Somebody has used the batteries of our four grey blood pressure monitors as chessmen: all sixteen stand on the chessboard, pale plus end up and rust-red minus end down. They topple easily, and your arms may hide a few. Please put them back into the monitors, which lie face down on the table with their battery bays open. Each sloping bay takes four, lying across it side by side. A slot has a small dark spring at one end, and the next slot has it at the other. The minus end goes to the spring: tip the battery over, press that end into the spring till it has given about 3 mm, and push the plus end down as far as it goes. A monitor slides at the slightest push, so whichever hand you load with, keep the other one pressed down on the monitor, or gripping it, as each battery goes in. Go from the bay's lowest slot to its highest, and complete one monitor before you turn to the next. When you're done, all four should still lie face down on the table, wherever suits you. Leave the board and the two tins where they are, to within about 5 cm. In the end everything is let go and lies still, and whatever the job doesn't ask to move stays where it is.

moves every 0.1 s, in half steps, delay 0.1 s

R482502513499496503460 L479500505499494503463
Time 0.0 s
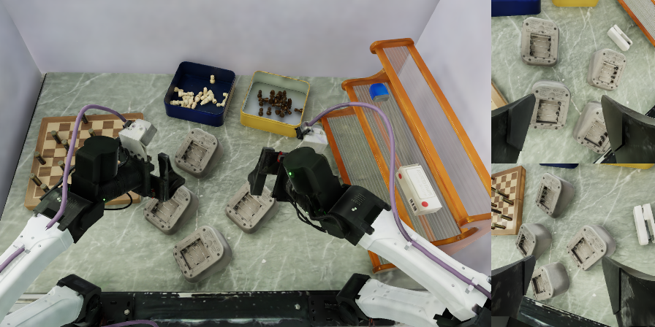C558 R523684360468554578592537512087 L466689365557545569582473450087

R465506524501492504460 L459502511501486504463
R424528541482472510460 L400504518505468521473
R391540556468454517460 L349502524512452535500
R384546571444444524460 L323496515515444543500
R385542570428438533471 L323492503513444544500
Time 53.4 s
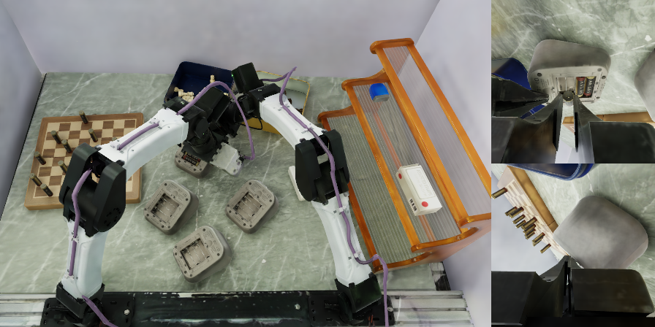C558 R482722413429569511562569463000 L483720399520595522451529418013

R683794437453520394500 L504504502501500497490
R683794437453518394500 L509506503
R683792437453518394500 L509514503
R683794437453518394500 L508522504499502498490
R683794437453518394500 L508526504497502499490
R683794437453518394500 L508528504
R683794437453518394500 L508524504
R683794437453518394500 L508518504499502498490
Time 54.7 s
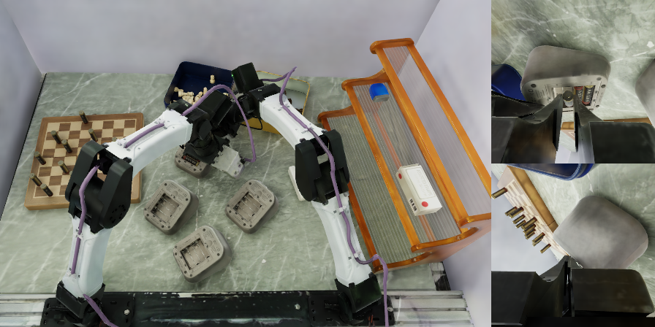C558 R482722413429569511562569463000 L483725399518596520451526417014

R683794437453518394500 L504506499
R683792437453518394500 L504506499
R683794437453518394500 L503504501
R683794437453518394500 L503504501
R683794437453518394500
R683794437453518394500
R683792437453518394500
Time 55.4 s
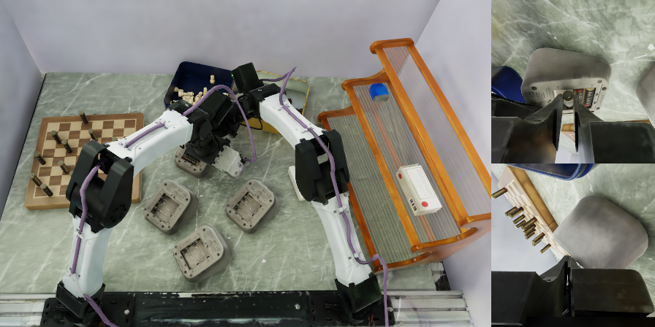C558 R482722413429569511562569463000 L484725399520596519451527417014

R683794437453518394500
R683794437453518394500
R683794437453518394500 L497506499504500499490
R683794437453518394500 L496512501506502498490
R683794437453518394500 L484518501507500503490
R683794437453518394500 L473522504505496507490
R683794437453520394500 L452522511504492517490
R683792437453520394500 L433524515505488525490
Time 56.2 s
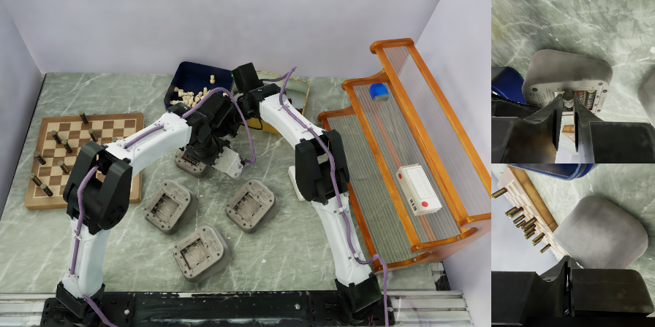C558 R482722413429569511562569463000 L484726399521595521451529418014

R683794437453520394500 L431532513507486532490
R683794437453520394500 L426540512509482538490
R683796437453520394500 L446548506506484537490
R683794437453520394500 L455558502506484537490
R683794437453520394500 L457554501503484532490
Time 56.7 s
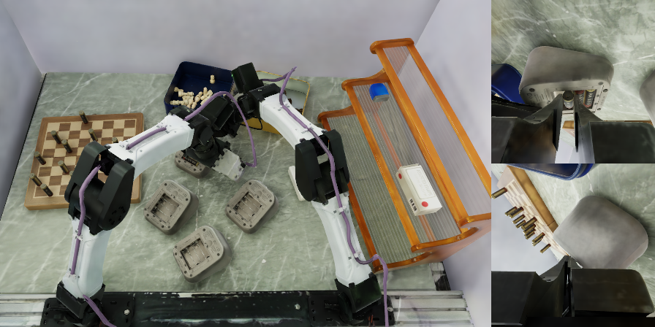C558 R482722413429569511562569463000 L483727400515596525450529419014

R683796437453520394500 L457548501501486526490
R683796437453520394500 L454542500498486521490
R683796437453520394500 L456542499496488519490
R683796437453520394500 L454542497495488518490
R683798437453520394500 L454542497495488518490
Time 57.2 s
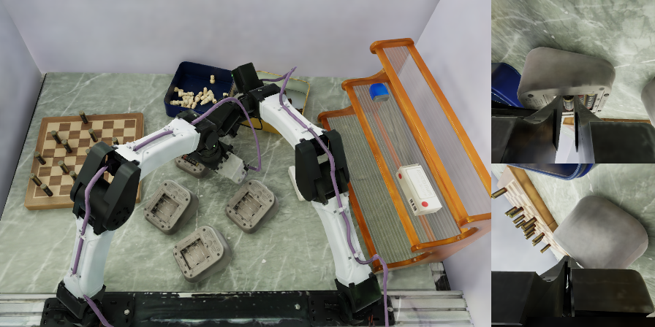C558 R482722413429569511562569463000 L483728400510595528450529419014

R683798437453520394500 L454542497495488518490
R683798437453520394500 L454542497495490518490
R683798437453520394500 L476520500498494508490
R683798437453520394500 L497496502502500499490
R683798437453520394500 L495498503502500499514
R683798437453520394500 L493498505501500502508
R683798437453520394500 L492498503501498502507
R683798437453520394500 L489502495
R683796437453520394500 L489500498
R683796437453520394500 L489500498
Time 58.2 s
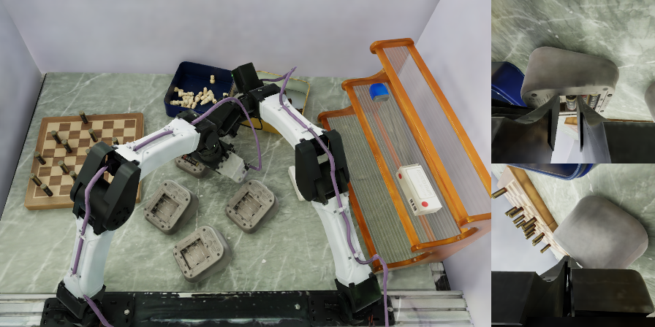C558 R482722413429569511562569463000 L484728401511595530450531419021

R683798437453520394500 L491500497
R683798437453520394500 L489456502509498499500
R683798437453520394500 L489412505518498495500
R683798437453520394500 L489410505518498495500
R683798437453520394500 L489412505518498495500
R683798437453520394500 L492438506515498497500
R683798437453520394500 L491468504508498502500
R683798437453520394500 L489492502503498505486
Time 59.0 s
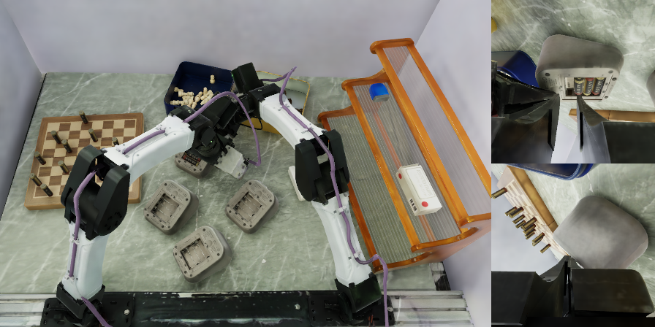C558 R482722413429569511562569463000 L484720401514593534451536421021

R683798437453520394500 L489504502502498506486
R683798437453520394500 L488526501497498509491
R683798437453520394500 L488546501494500512500
R683798437453520394500 L486560497490500514500
R683798437453520394500 L486562497490500514500
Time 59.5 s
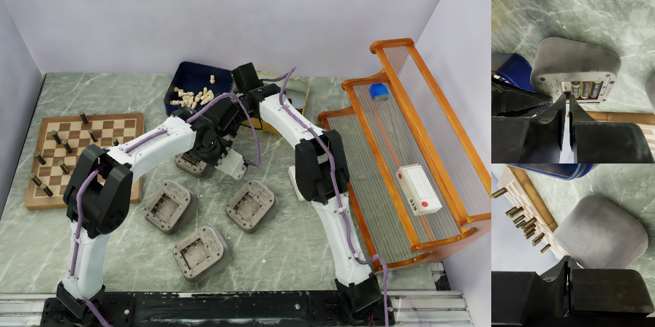C558 R482722413429569511562569463000 L483724401512594531450533420005

R683798437453520394500 L498562494490502507500
R683798437453520394500 L510570490488504501500
R683798437453520394500 L510568490488504501500
R683798437453520394500 L509566492488504501500
R683798437453520394500 L509566492488504501500
R683798437453520394500 L509566492488504501500
R683798437453520394500 L509566492488504501500
R683798437453520394500 L509566492488504501500
R683798437453520394500 L508566490488504501500
R683798437453520394500 L509566492488504501500
R683798437453520394500 L500516490494500499500
R683798437453520394500 L493466490501494497500
R683798437453520394500 L479426495514470478500
R683798437453520394500 L467388501525444459500
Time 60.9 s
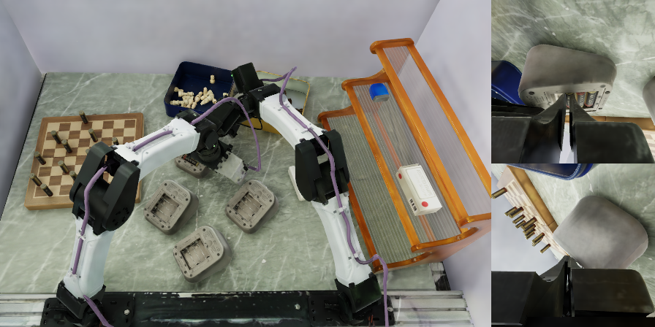C558 R482722413429569511562569463000 L483728400509595529451530418005

R683798437453520394500 L436378505536418439524
R683796437453520394500 L416380519545402425524
R683798437453518394500 L406412519545398420517
R683798437453520394500 L407442516542400420500
R683796437453520394500 L418456511541406418500
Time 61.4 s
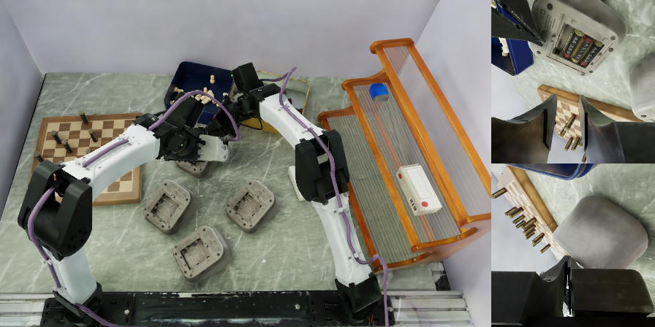C558 R482722413429569511562569463000 L466714397517586549502549413029

R683794437453518394500 L421454509542412417500
R683796437453520394500 L424442506547414414500
R683796437453520394500 L425434508551418412500
R683794437453518394500 L427434500553422408500
R683796437453518394500 L425438493553426408500
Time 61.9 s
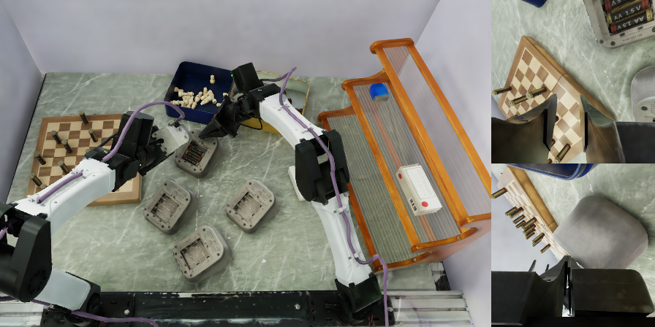C558 R482722413429569511562569463000 L447714392516569571564548440029

R683796437453520394500 L423448480551430409500
R683794437453518394500 L421452470550434410500
R683792437453518394500 L410474448543438422500
R683794437453518394500 L401492430537438433500
R683794437453520394500 L400470436546446454500
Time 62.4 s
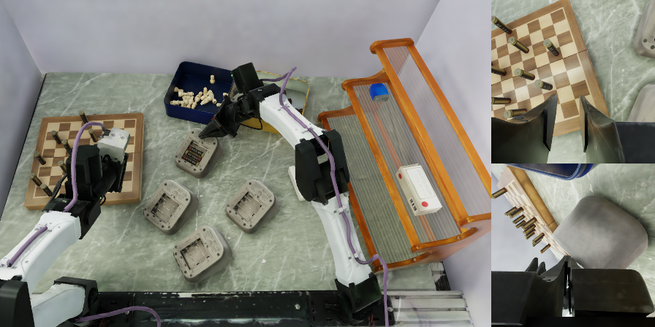C558 R482722413429569511562569463000 L427714381505548587597517485029

R683792437453518394500 L402440449554452470500
R683794437453518394500 L427446475549464483500
R683794437453518394500 L447466493538476491500
R683794437453520394500 L478508503517488493500
R683792437453518394500 L491536504501494494500
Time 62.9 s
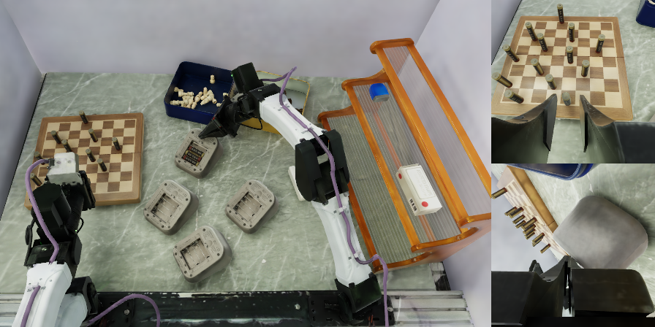C558 R482722413429569511562569463000 L410711371485530594599502515029

R683794437453518394500 L497518507
R683794437453518394500 L497494509509498499500
R683794437453518394500 L496476512517498500500
R683794437453518394500 L496472512517498500500
R683794437453518394500 L495474511517498500500
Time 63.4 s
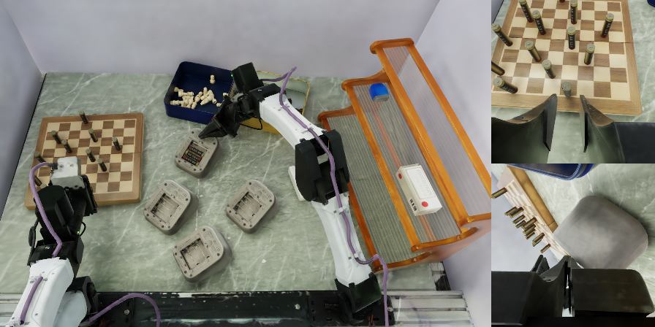C558 R482722413429569511562569463000 L410718370485536592599501515029

R683794437453518394500 L497474509516498501500
R683792437453518394500 L496476508514498500500
R683794437453518394500 L497480507512498499500
R683794437453518394500 L496488505507498500500
R683792437453518394500 L499496503
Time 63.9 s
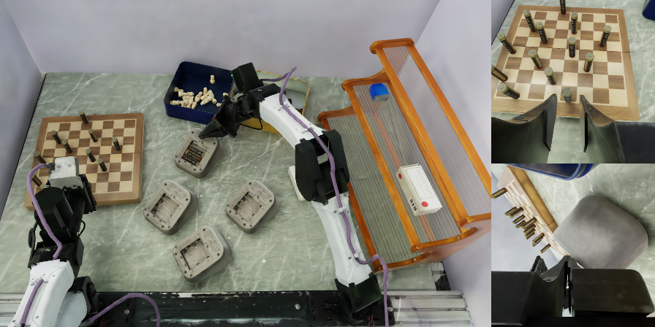C558 R482722413429569511562569463000 L410715371485530594599500516029

R683794437453518394500
R683794437453518394500 L499504498
R683794437453518394500 L499506498
R683794437453518394500 L499506498
R683794437453518394500 L499506498
R683792437453518394500
R683792437453518394500 L495508503
R683792437453518394500 L491514508497496502500
R683794437453520394500 L492526513494498502500
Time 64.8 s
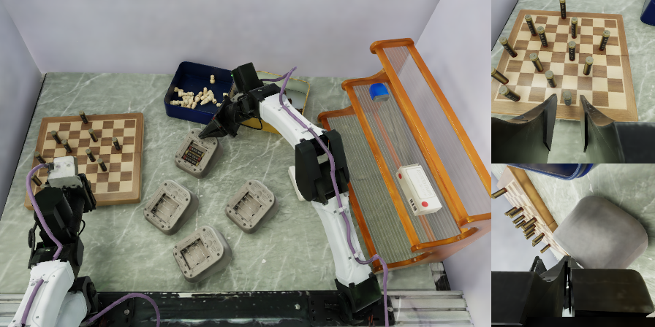C558 R482722413429569511562569463000 L410715372485529595599500516029

R683794437453518394500 L493534517491498501500
R683794437453518394500 L495528513491498501500
R683794437453518394500 L495516511
R683792437453518394500 L496500508
R683794437453518394500 L497486509505500504500
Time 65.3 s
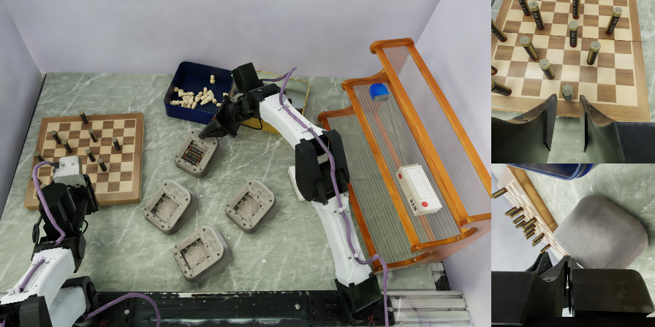C558 R482722413429569511562569463000 L409723373484538591599500517029

R683794437453518394500 L497490507
R683792437453518394500 L498494504
R683794437453518394500 L499494506
R683794437453518394500 L501494504
R683794437453518394500 L499494506
R683794437453518394500 L498492504
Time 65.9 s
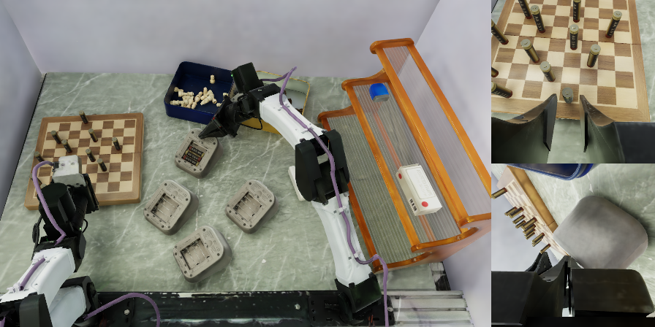C558 R482722413429569511562569463000 L409723373484537591599500517029

R683794437453518394500 L498492504
R683794437453518394500 L498490504
R683794437453518394500 L499490506
R683794437453520394500 L498490504
R683794437453518394500 L499490506
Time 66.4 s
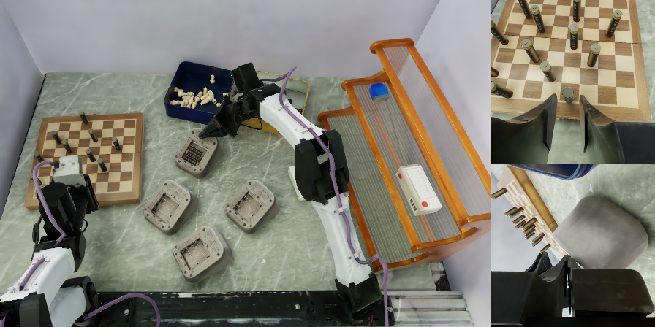C558 R482722413429570511562569463000 L409723373484537591599501517029

R683792437454518395500 L498492504
R683794437453518394500 L498492504
R683794437453518394500 L499494503
R683794437453518394500 L501496502
R683794437453518394500
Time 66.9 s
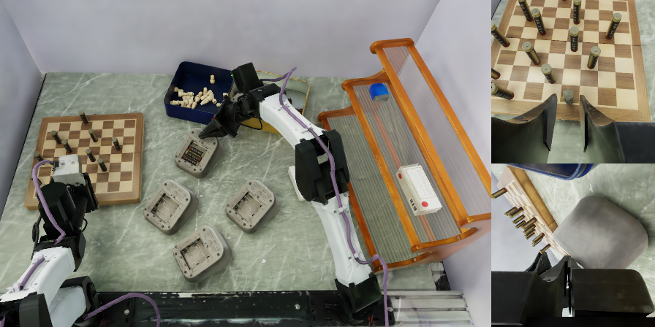C558 R482722413429570511562569463000 L409722374484537592599501517029

R683794437453520394500
R683794437453518394500
R683794437453518394500 L500496500
R683794437453518394500 L501494502503500501500
R683794437453518394500 L501494502
R683794437453518394500
R683792437453518394500
R683794437453518394500
R683794437453520394500
R683794437453518394500
R683794437453518394500
R683792437453518394500
R683794437453518394500 L500500500500500500471
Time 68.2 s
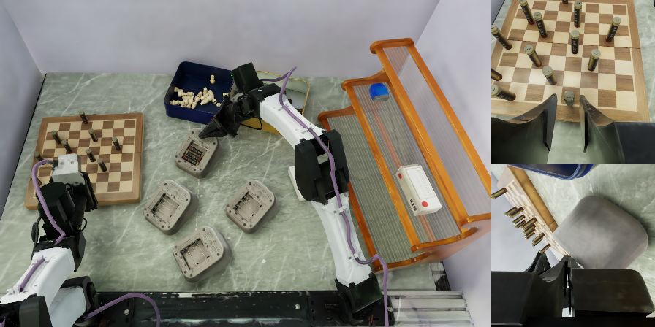C558 R482722413429570511562569463000 L408721374484535592598501517029

R683794437453520394500 L500500500500500500471
R683794437453518394500 L500500500500500500482
R683794437453518394500 L500500500500500500487
R683794437453518394500 L500500500500500500487
R683792437453518394500 L500500500500500500487
R683794437453518394500 L502498492495500496490
R683794437453518394500 L506494484487498492490
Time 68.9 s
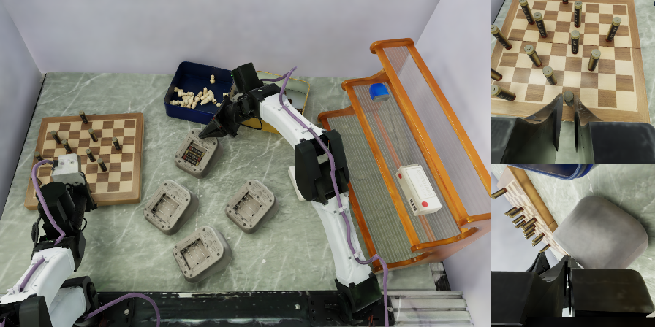C558 R482722413429570511562569463000 L408721374483535592598501517014

R683794437453520394500 L516446489483492465490
R683794437453518394500 L528406495479486442490
R683794437453518394500 L562430520461478412490
R683794437453518394500 L598486537442480392490
R683792437453518394500 L625562540419476386490
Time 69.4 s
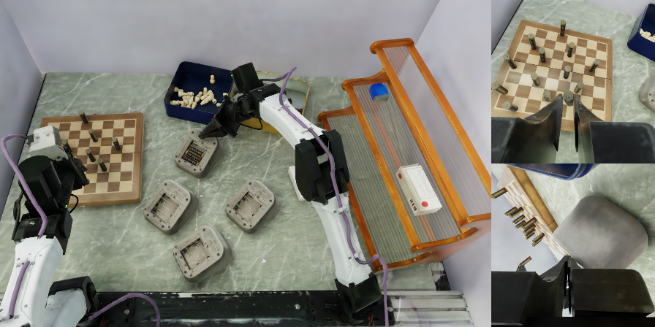C558 R482722413429570511562569463000 L412695381487537592594474523014

R683794437453520394500 L635610531402470386490
R683792437453518394500 L637592515402458400490
R683794437453518394500 L634552512410446412490
R683794437453518394500 L640528523418446430490
R683794437453518394500 L645530526420448444490
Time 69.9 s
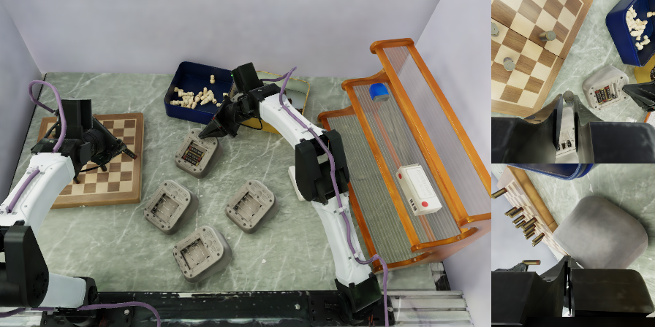C558 R482722413429570511562569463000 L437706396508578562563448558014

R683794437453518394500 L650532530434464461490
R683792437453518394500 L650530535449476472490
R683792437453518394500 L633534527466490482490
R683794437453518394500 L617538521478500489490
R683794437453520394500 L570560500478500496490
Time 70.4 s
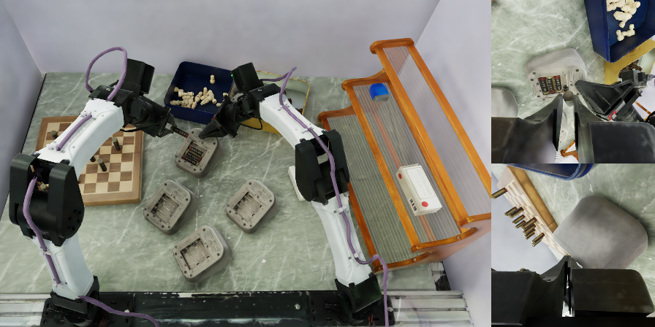C558 R482722413429570511562569463000 L464708409517587547548451573014

R683794437453520394500 L533578484476498500490
R683794437453518394500 L508574477477498501490
R683794437453518394500 L501562477480498502490
R683794437453518394500 L499548477484498501490
R683794437453518394500 L497542475484498501490
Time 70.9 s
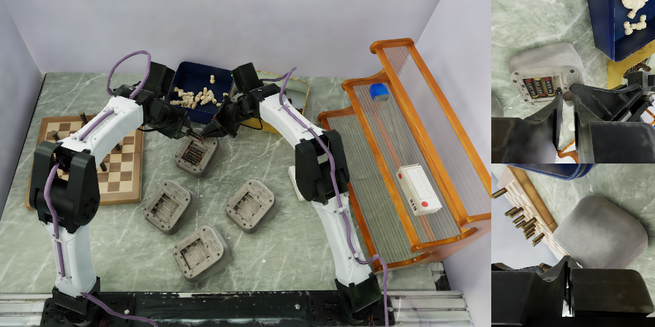C558 R482722413429570511562569463000 L471715410518589542548454575014

R683792437453518394500 L496540476484498501490
R683792437453518394500 L495540475484498501490
R683794437453518394500 L496540473484498501490
R683794437453518394500 L496540473484498501490
R683792437453518394500 L496538473484500501490
R683792437454518395500 L497528478487500502490
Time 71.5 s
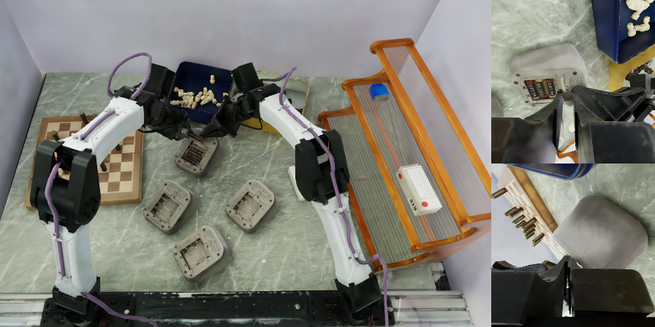C558 R482722413429570511562569463000 L471717410518590541547456576014

R683792437453518394500 L499516484491500501490
R683794437453518394500 L498504487
R683794437453518394500 L498500489
R683794437453518394500 L497498492
R683794437453518394500 L499496496
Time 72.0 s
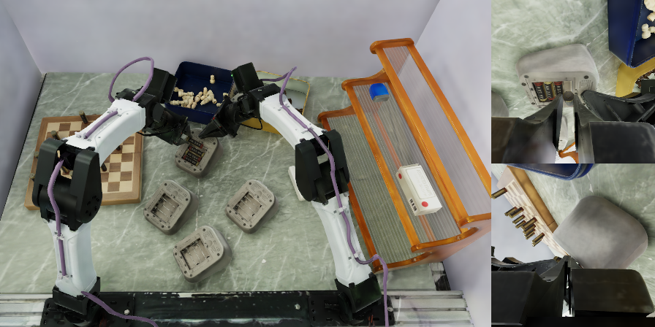C558 R482722413429570511562569463000 L471720408517592536547460578014

R683794437453518394500 L499496498
R683794437453518394500 L500494500
R683794437453518394500 L499494503
R683794437453518394500 L499494503
R683792437453518394500 L501494502
R683794437453518394500 L501494502
R683794437453518394500 L501494502
R683794437453518394500 L499494503
R683794437453518394500 L499494503
R683794437453518394500 L499494503
R683794437453518394500 L501494502
R683792437453518394500 L501494502
R683792437454520395500 L503500505
R683794437453518394500 L504506509501500497490
R683794437453518394500 L507512510
R683798437452520395500 L508518512
R683794437453518394500 L508524512
